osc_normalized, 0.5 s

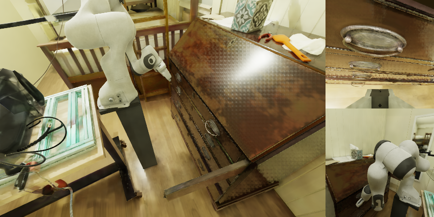R 332 213 192, 46 -29 -84, -3 -95 31, 0. Camera 64 -644 772, 15 70 -70, 95 -30 -9

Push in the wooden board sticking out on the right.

[0.033, -0.824, 0.297, 0.094, 0.354, -0.061, 1.00]
